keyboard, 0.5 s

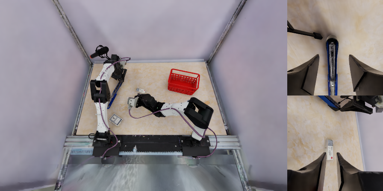R -68 842 465, -69 36 63, 19 -75 64, 21. L -233 908 670, 13 94 32, 94 -1 -35, 59. Camera 973, -3 87 49, 100 3 0

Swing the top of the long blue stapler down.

R> a58 f29 w13 i6 q7 l8 x13 L> w1 x1
